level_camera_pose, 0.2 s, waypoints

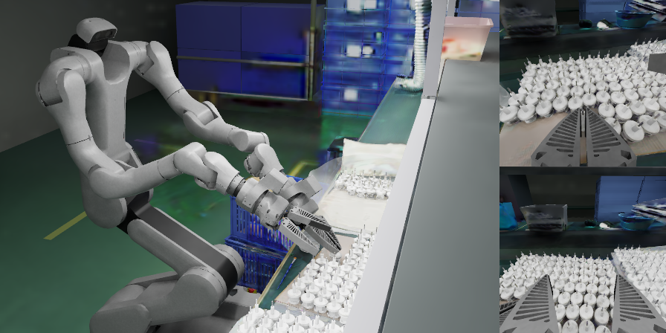R 181 666 1288, 84 44 -32, -36 1 -93, 119. L 242 766 1426, 63 64 -45, -58 0 -81, 8. Base. Camera 808, 0 34 94, 100 0 0
R545667572584544468464501407119 L560692607563564455442500419008 B500500500

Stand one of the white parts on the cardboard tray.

L561692606563563455442500419004
